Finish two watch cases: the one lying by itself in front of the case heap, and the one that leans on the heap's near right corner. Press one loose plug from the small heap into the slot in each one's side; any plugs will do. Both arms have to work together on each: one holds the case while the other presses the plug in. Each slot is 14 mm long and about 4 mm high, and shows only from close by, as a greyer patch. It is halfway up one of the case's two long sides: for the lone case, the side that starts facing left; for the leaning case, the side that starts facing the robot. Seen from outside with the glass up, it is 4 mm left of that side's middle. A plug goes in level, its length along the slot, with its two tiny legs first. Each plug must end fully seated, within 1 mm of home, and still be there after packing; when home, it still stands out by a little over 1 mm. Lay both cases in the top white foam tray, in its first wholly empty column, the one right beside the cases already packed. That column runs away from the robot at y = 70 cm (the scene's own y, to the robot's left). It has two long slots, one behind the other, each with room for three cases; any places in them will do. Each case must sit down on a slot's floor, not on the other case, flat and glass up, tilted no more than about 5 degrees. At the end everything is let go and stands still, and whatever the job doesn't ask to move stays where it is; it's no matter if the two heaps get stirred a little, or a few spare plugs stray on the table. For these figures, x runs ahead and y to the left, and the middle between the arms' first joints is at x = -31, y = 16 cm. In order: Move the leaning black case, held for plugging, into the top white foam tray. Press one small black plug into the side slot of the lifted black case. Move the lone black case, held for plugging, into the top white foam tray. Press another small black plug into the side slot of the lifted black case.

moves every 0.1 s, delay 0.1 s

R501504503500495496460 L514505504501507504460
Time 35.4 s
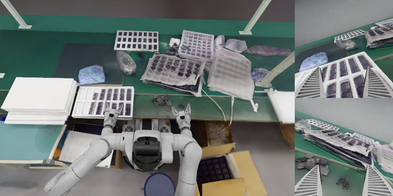C562 R568789384504538592595469509119e538750224 L433786389500536593595528489119e380724249

R502507506501489492460 L528509509501514509460
R500503506502491494460 L522507507501510507460
R500503507502491494460 L522507507501511508475e495510513
R501505508501488492460 L529510509501514510483e494511518
R500503507501491494473 L519507507501510507500
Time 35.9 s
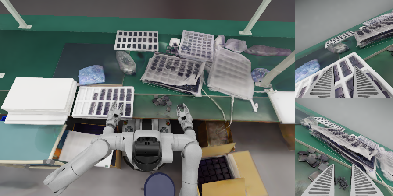C562 R569793385494538592588459523035e545755225 L445790392514535593588539472051e377726256

R499502508501491494489 L521506508501511508500
R501505508501488492500 L529508509501514511500
R501502507501491494500 L521505506501510508500
R500502507501491494500 L522505506501510508500e495504522
R501504508500488492500 L529509507500514511500e493503532
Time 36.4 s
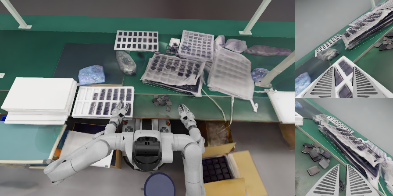C562 R570796388484540590578449536016e558760229 L456793395526537589575551457049e373728269

R502506510500485491500 L533508510501517513500
R502505511500484491500 L534508510501517513500
R502505511500484491500 L534508508501517513500
R502505511500485491500 L534507508501517513500
R502505511499485491500 L533507507501517513500e501491550
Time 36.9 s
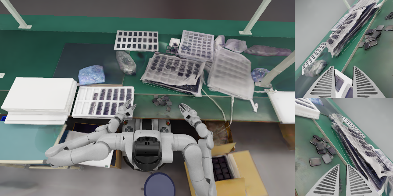C562 R572800391468545583558440555016e575765238 L473798397542544580548564440049e370726289

R503505511499485491500 L532505509501517514500e503489551
R503505511499485491500 L529497515504517514500
R503505511499484491500 L530492518505518514500
R504504512499484491500 L531489521506519514500e506535523
R505504513498485490500 L534487522506519513500e509543523
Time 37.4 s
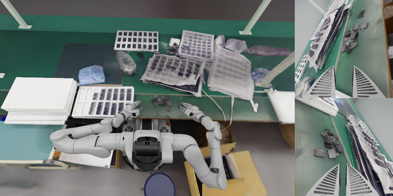C562 R573805395455554571532436570016e593766251 L488807395552556564513569429049e372727309

R504504513498485490500 L533489519505517512500
R503504512498485491500 L530491517504516511500
R503505512498485491500 L529492516504516510500
R504504512498485490500 L530494514504516510500
R504504513498485490500 L530496511504516511500
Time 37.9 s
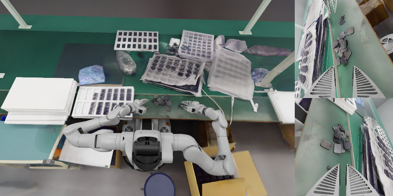C562 R575810399449566555503437578016e608763269 L503808398557566549476570433049e379742323

R504504513498486490500 L531496510504517511500
R505503513498486490500e525472539 L531497510504517512500
R505502513498486490500e523468540 L530498510504516512500
R508503513498486489500 L530497509504515512500
R508500514499486489500 L530498508505515513500
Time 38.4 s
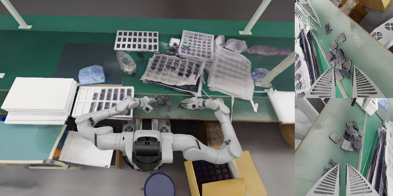C562 R577816402449578537474445579016e618753287 L517811400553577535443563447049e392747342

R509497515500486488500 L530498508505515513500
R510494516501486488500e500494538 L529498508505515513500e539478545
R511491518501487488500e495504536 L528498507506514514500e541471544
R507490519501488489500 L526495509507513515500
R509489517502488489500 L527495509508513515500
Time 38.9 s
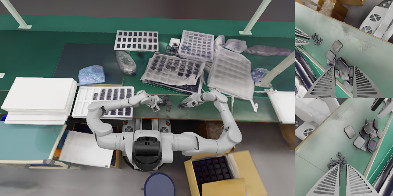C562 R581821403459589520445459573016e621747305 L530815400540587529418548468049e411740362

R509490513501488489500 L527498506508513514500e550462531
R509493508499489489500 L526498505508512515500e554450529
R508492507499489488500e501484523 L524494508509511515500
R510491506499490487500e506473520 L525493508510511515500
R514486508500491486500 L524497503510511515500e567451505
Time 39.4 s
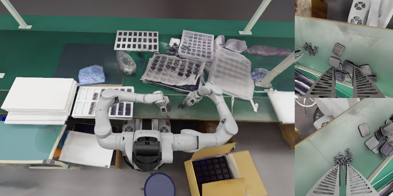C562 R585823402475597507425476561016e619746317 L541817401522592534404526492049e437723374

R510483513502496492500 L516495503506506509500e545461501
R508484513502497493500 L516493505507505508500
R508495502499496491500 L514499504507505510500
R508489508501496491500 L515501500506506510500
R506488512502498494500 L511502501504504507500e534480489
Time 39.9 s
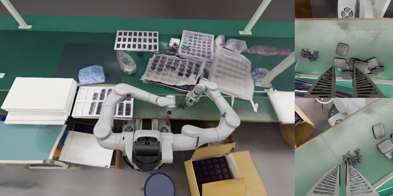C562 R589823400490600500416492554016e621736323 L548817402509590543400508505049e460709373

R504492510501499496500 L507503502503503505500e526481490
R503496507501499497500 L507500504503502503500
R503495507501499497500 L505501503503501502500
R502499503500499497500 L504504501502501502500e518488491
R501497505501500497500 L503503502502501503500e520484489
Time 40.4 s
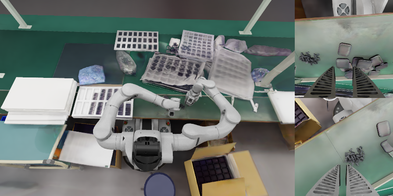C562 R590822401497600499415498552016e621732326 L551819403504588546400500510049e472703369

R502498504500500497500 L505498505503502503500
R502498503 L504500503
R501495507 L502501500
R501497504 Le505493496
R501498503 Le504493497
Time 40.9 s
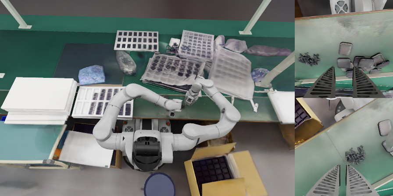C562 R591822402499600499414500552016e620731327 L552820404503587549401497512049e477700366

R501498503 L500498502
R501499503
R501499502
hold
hold
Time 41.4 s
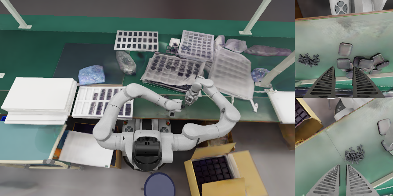C562 R591822402500600499414500552016e620730327 L552820404503587549401496512049e478699365

hold
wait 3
L500507501500498501500
L500514503500497502500
L500511500
L500510499500499502500e513502492
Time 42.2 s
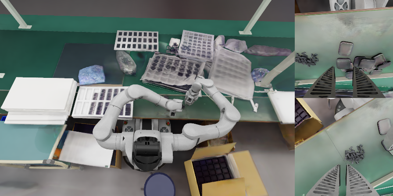C562 R591822403500600499414500552016e620730327 L552822406500587550401495509049e480701364

L499511500500498503500e515503490
L503508503
L502508501
L500508499
L500507500
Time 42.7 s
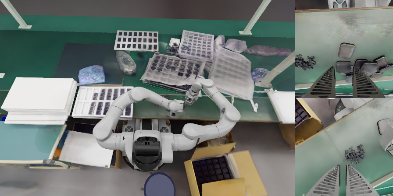C562 R591822403500600499414500552016e620730327 L552826407497587550400493507049e485703361

L500505500
L500505500
L500505501
L500506501
L501504500
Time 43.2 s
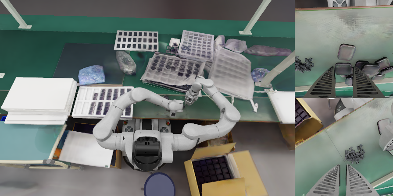C562 R591822403500600499414500552016e620730327 L552829408497587549400493506049e485704361

L501502500
hold
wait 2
L501500500500500500495
L501500500500500500495
L501501499500501500495
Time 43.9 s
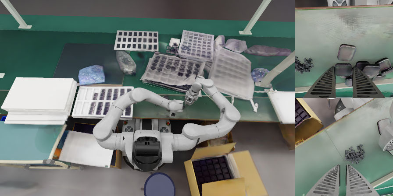C562 R591822403500600499414500552016e620730327 L552829408497587549400493506046e485705361

L501501499500501501495
L501500499500501501495
L500500499500500500495
L500500499500500500508
hold
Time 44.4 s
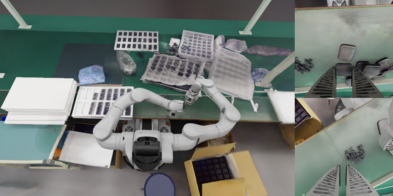C562 R591822403500600499414500552016e620730327 L552829408497587550401492507043e485705361

hold
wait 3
L499490500498501498505
L498480500496501496500
L493475504494502492500
L491476505491503488500
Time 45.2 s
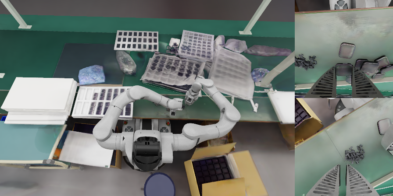C562 R591822403500600499414500552016e620730327 L552825406502589546400497509043e479701364

Re502492500 L486480505490503486500
Re502491500 L485484505489503485500
R499493508 L485488503489502484500
L484489503490502483500
R500504496 L484490501491502482500
